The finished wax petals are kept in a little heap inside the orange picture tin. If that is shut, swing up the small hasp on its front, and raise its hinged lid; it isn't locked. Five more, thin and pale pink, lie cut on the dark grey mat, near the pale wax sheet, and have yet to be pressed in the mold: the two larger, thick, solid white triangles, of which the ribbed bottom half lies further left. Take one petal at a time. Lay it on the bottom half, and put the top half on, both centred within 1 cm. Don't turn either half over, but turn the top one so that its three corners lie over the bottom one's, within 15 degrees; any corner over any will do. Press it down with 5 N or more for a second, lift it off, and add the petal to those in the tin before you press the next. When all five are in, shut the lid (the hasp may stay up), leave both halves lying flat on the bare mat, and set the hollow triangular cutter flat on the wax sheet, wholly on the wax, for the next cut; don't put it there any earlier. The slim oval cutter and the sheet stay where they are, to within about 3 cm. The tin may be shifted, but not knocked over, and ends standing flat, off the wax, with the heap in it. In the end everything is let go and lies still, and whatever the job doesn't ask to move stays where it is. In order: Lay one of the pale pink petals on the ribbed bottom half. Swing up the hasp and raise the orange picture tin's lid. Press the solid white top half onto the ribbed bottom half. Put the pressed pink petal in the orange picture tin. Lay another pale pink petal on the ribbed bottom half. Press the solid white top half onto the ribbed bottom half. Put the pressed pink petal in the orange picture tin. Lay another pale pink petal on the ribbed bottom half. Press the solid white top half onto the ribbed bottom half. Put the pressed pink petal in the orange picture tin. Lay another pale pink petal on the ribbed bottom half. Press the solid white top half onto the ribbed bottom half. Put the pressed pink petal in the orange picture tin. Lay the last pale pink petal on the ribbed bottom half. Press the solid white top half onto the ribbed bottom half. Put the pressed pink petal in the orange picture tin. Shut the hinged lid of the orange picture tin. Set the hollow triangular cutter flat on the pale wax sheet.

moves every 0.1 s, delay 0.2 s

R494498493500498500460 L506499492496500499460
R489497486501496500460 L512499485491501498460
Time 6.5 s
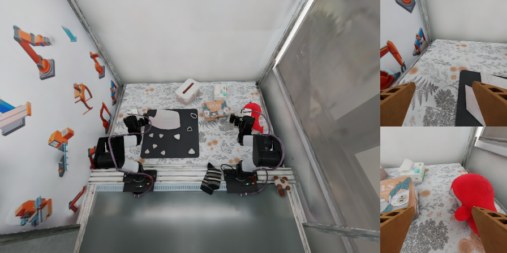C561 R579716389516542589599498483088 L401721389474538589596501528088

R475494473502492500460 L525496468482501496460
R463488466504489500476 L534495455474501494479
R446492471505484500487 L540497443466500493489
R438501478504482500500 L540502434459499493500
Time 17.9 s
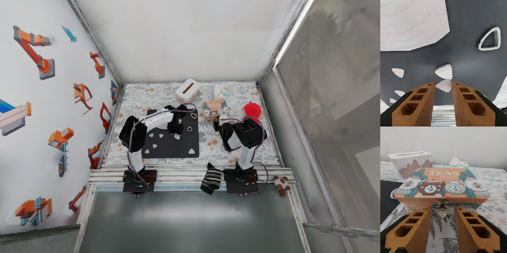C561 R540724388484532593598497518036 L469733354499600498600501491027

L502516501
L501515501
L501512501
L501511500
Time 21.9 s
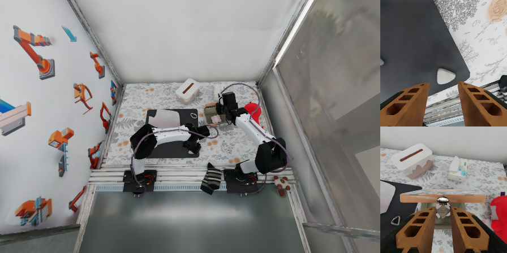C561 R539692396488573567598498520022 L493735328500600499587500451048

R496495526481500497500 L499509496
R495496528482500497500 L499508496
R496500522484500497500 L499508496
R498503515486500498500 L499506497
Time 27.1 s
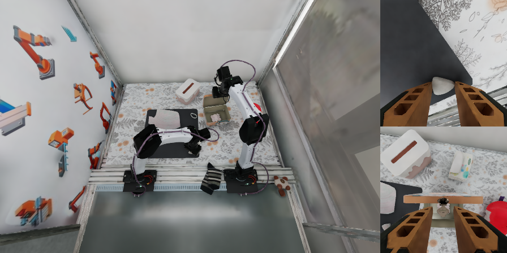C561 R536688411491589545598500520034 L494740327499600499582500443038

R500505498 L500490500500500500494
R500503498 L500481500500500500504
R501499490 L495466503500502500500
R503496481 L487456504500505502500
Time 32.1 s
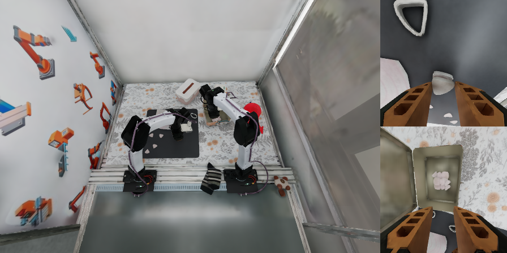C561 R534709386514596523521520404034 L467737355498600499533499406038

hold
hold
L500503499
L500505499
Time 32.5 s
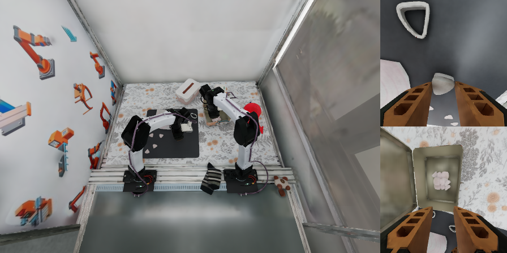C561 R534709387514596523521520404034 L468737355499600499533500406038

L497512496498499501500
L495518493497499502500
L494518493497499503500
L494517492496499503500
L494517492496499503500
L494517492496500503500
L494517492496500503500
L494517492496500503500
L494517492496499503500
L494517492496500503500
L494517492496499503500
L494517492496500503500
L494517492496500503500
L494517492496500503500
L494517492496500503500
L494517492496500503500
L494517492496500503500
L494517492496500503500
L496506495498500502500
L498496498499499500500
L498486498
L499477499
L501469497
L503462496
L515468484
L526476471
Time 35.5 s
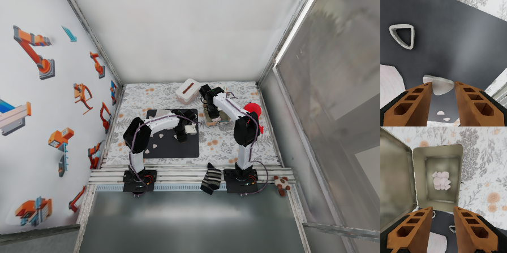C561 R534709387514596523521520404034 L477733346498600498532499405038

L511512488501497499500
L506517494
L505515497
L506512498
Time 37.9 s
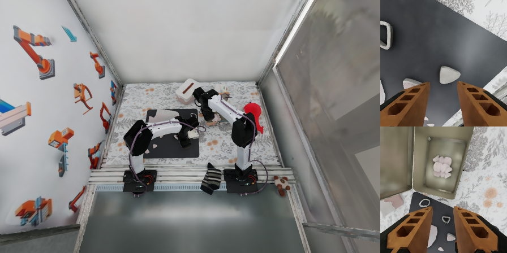C561 R517710381506597522549516414034 L473734344500600500556500417046

R423519460484449498500 L415489517499442501500
R425523459484449498500 L418489517499442500500
R427526458484449497500 L418488517499442500500
R439531461485455497500 L429497514499451500500
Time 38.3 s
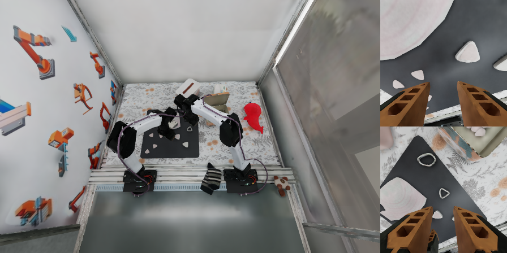C561 R485717372497599510588507452034 L443733353500600499596500474046

R450534465486461496500 L441506509499461500500
R475535474489474496500 L463514503499476500500
R492533483492485497500 L478520504501486499500
R502524489494492498500 L490518505502493499500
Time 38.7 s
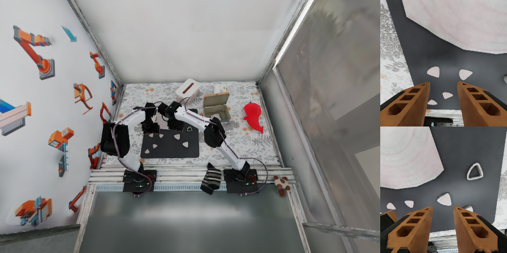C561 R467727364497600501599503484034 L427734357500600497599501512046

R499518495497495500500 L494515506502496499500
R494507499499497503500 L497506507503498499500
R494504499499498503500 L497502506503498499500
R496501498499498502500 L497500503
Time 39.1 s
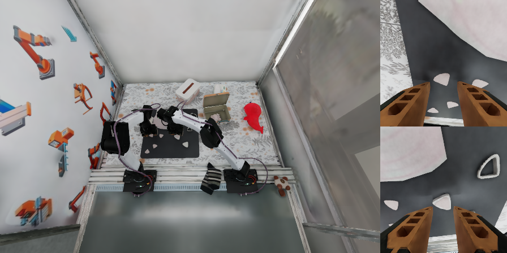C561 R469734362501600497599499489034 L425740357500600498599501517046

R496500498498498502500 L497500502
R497500498498498502500 L497499501
R497500497 L497499501
R497500498 L498499500
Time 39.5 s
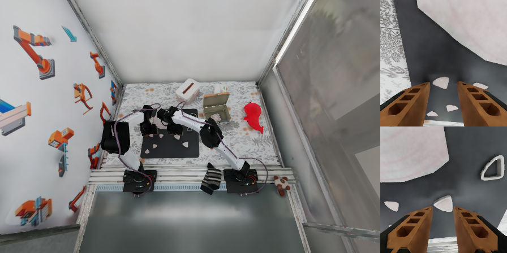C561 R469734362500600497599499489034 L425740358500600499599500517046

R498500498
hold
L501498500
L500498501
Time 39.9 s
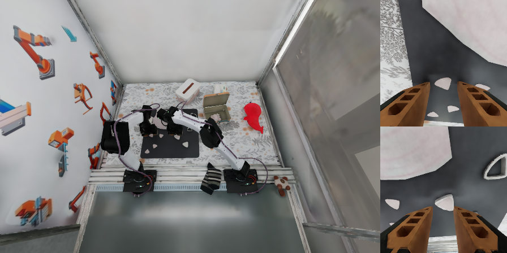C561 R468734362499600495600501491034 L425740358500600499598500518046

L500498501
L500498501
L501498501
L501498501
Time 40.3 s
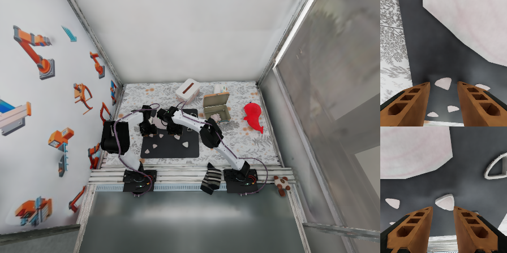C561 R468734361499600495600501491034 L425740358500600499598500518046

L500498501
L500498501
L500498501
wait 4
R502500499500497499500
R504500498500493499500
R504505498500493499500
R503509499500495500500
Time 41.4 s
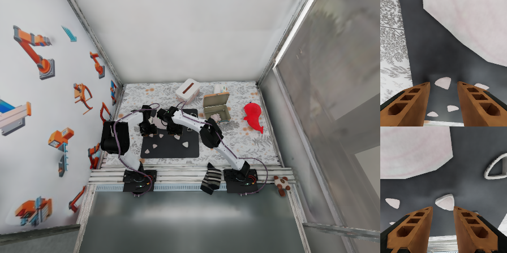C561 R468734361499600495600500492034 L425740358501600499598500518046

R500506501501497501500
R498504502502498502500
R497503502502498502500
R497504502
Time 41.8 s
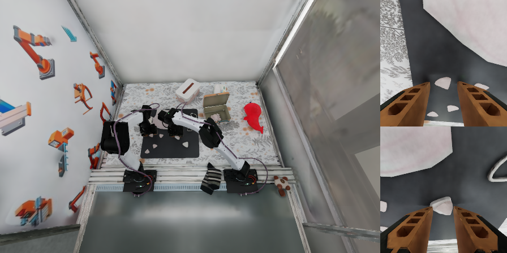C561 R469738360501600494600498496034 L425740358501600499598500518046

R497504502
R498504502
R499503501
R499504501
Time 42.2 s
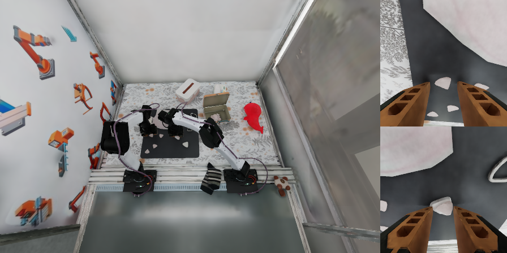C561 R469738360501600494600499497034 L425740358501600499598500518046

R499504501
R499504501
R499504501
R499503501
R499504501501500501495
R499504501501500501495
R499503502501500500494
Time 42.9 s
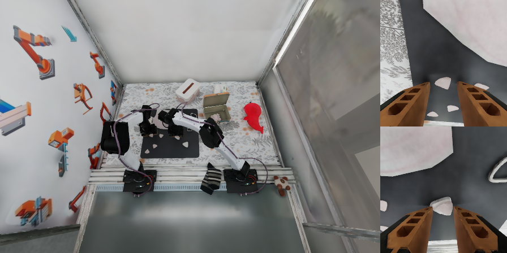C561 R469738360500600494600500497032 L425740358501600499598500518046

R500503502501500500494
R500503502501500500494
R500503502501500499495
R500503502501500499495
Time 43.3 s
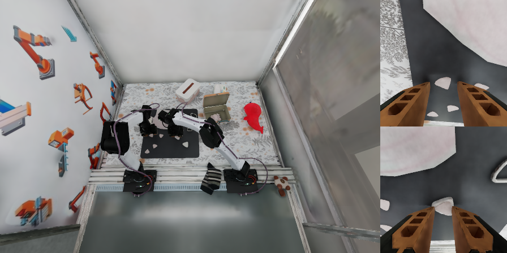C561 R469738360499600494600501497028 L425740358501600499598500518046

R501503502501500499507
R500503502
R501493502
R501482502
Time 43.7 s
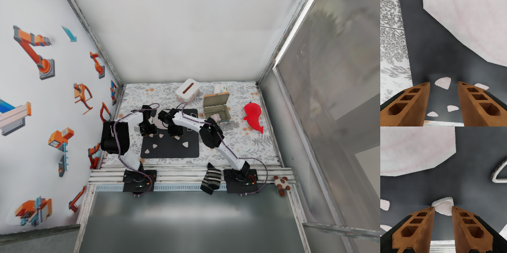C561 R469738360499600494600501497028 L425740358501600499598500518046

R508465505502505500500
R517450508503510500500
R542447513505524498500
R562439522509537499500
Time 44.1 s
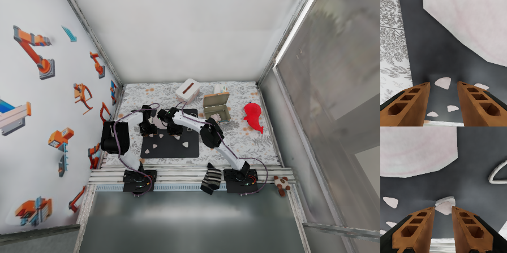C561 R468735362499600496600501496028 L425740358501600499598500518046

R578436530513547500500
R580442534516552500500
R577455535517555500500
R575466534517556500500
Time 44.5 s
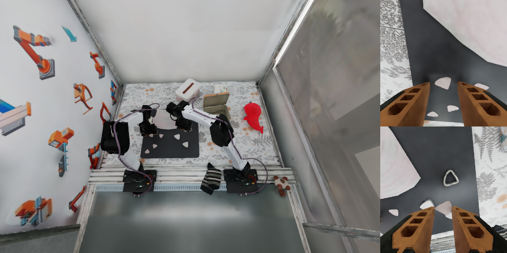C561 R491720369502600504591500459028 L425740358501600499598500518046

R576473534517556500500
R577475535518555500500
R567476531518549499500
R558478526516543498500
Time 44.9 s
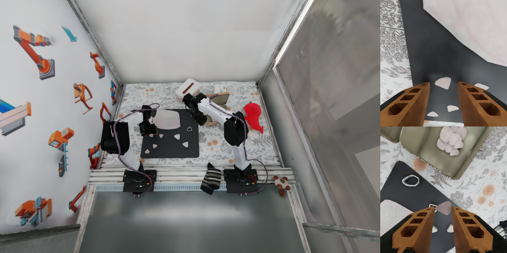C561 R517716379511598514557506418028 L425740358501600499598500518046

R541480517513532499500
R529482510511524499500
R517482504508515500500
R510482501506509500500
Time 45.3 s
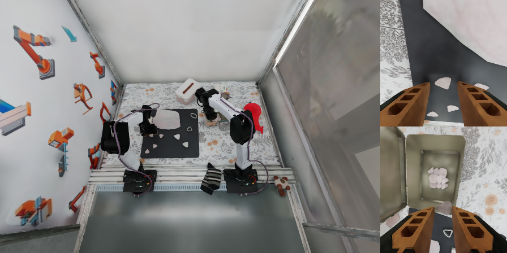C561 R533714386520596519525514404028 L425740358501600499598500518046

R506482499505506501500
R505482499505504501500
R504482498504504501500
R504482498504503501500
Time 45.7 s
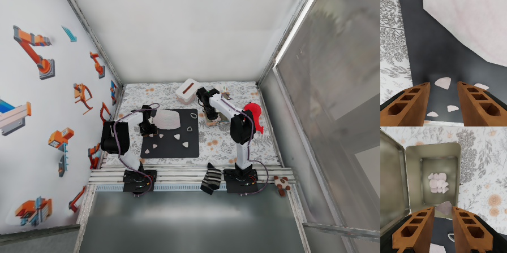C561 R534714386522596520520516403028 L425740358501600499598500518046

R504484498504503500500
R504488498
R503495497
R502500497
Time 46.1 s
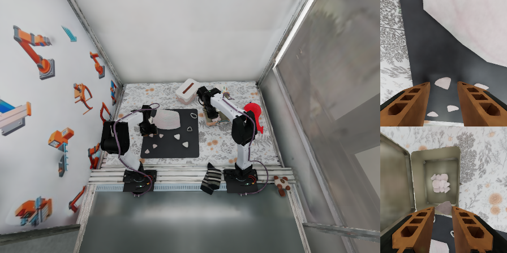C561 R534710387521595524517521404028 L425740358501600499598500518046

R501500497
hold
hold
hold
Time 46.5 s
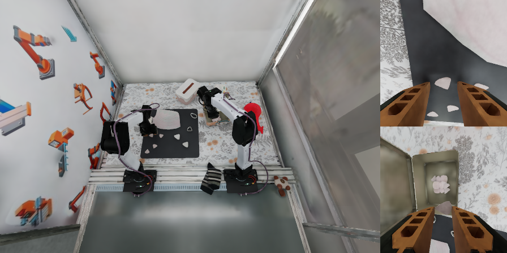C561 R535710386522595523517520403028 L425740358501600499598500518046

hold
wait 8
R498510508 L500500499500506500494
R497519516 L499500498500512500494
R496534526 L499500497500518500495
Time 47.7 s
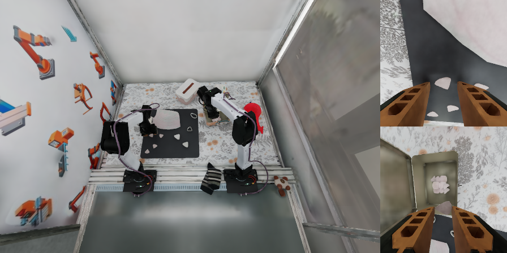C561 R535709386522595523517520403028 L425740358501600499598500518043

R496550535 L499500496499521500500
R500558532 L499503496499516501500
R503556527 L499505496499511501500
R503545519501497501500 L499507496499507501500
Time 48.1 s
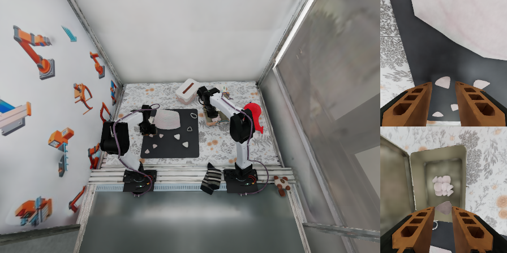C561 R535719392524595521515518403028 L424739358501600500600499503039

R503541513500496501500 L498509496499505501500
R500533509499496501500 L499508496499503501500
R499527505498497500500 L499508496
R498522502498497500500 L499508496
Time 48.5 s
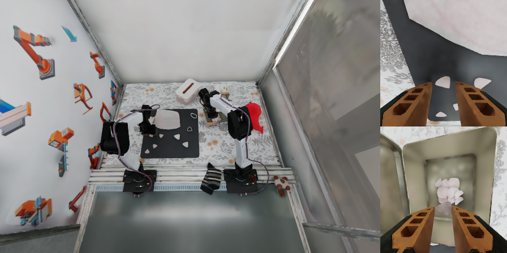C561 R537727397523594524515521404028 L424739358501600500600499500039

R499521500497497500500 L499508496
R499520500497498500500 L499508496
R500520499497498500500 L499508496
R500519498497498500500 L499507496
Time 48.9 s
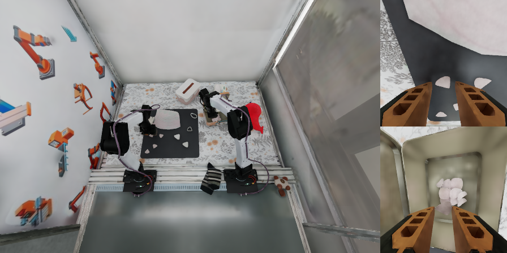C561 R537728398522594525516522404028 L424740358501600500600499499039

R500513498 L500505498
R498505500 L500503500
R499502500 L500502500
R499502499 L499502499
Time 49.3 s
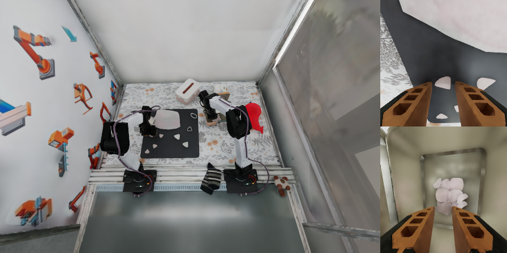C561 R537731398522594524518520404028 L424741357501600500600499498039

R500501498 L499502499
R501501498 L499502498
R501501498 L500502498
R501501498 L500501499
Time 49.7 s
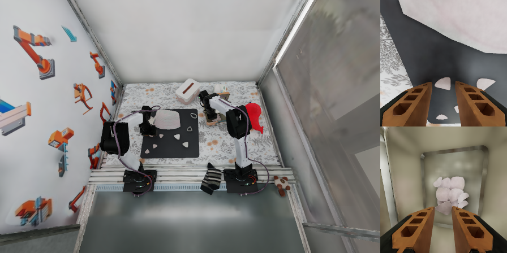C561 R536732398521595524518520404028 L424741357501600500600499498039

R501501499
R501501499
R501501499
hold
hold
R501501499
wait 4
R501499499
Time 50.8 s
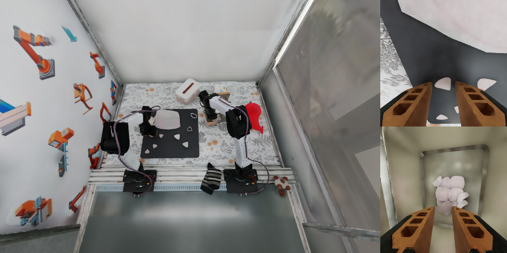C561 R536732398521595524518520404028 L424741357500600499600500498039

R500497499
R500496499
R500496499
R500497499500500500514 L499500500499500500495
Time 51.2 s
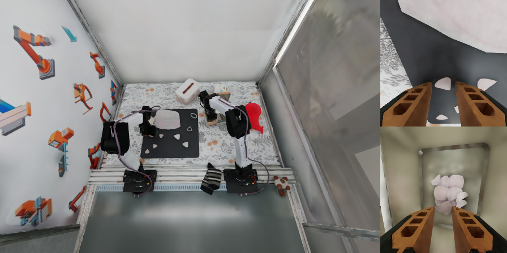C561 R537733397522595523518519403028 L424741357500600499600500498039

R500497500500500500506 L499500500499500500495
R499497500 L500500500499500499494
R499496501 L500500499499500499494
R499497502 L500500499500500499494
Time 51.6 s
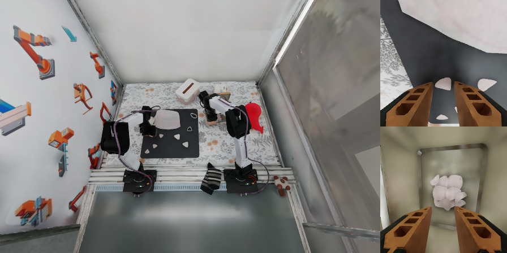C561 R537733397522595522518518403034 L424741357500600499600500498032

R499496502 L500500499500500499494
R498496502 L500500499500500499494
R498497502 L500500499500500499494
R499497502 L500500499500500499494
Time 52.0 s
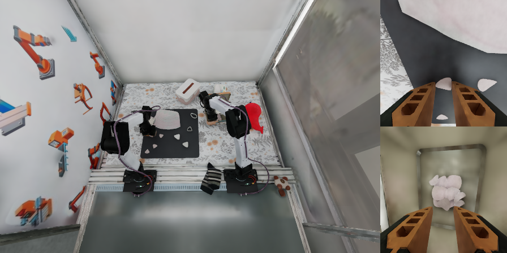C561 R537733397522595522518518403034 L424741357500600499600500498026

R499497502 L500500499500500499495
R499497502 L501500499500500499495
R499497502 L500500499500500499507
R499497502
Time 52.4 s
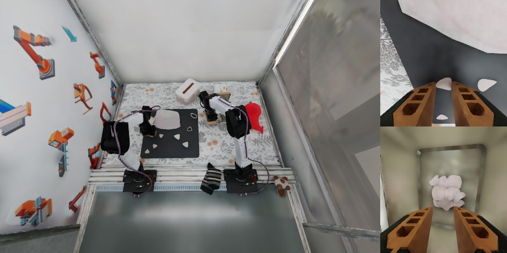C561 R537733397522595522518518403034 L424741357500600499600500498026

R499497502 L500491499
R499497502 L500482499
R496487499 L503468499
R494478496 L507453500500501500500
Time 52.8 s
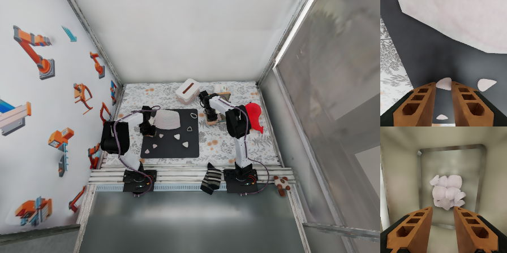C561 R537732397522595522518518403034 L423741356500600498600500498026

R492462488 L531452502502504500500
R491449481 L553459498503506500500
R493444471 L571472490501507500500
R498446466 L574479488500504500500
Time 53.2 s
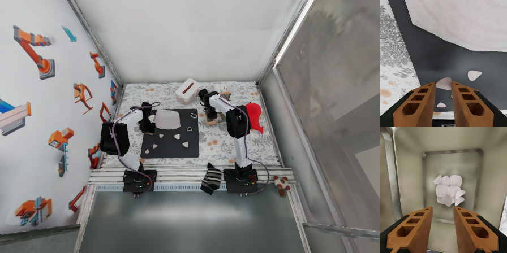C561 R535723395522595522518519403034 L434732357500600498599500490026

R504461468 L571482492500501500500
R506475474 L569485495500500500500
R505489482 L558491495500499500500
R503497488 L549495495
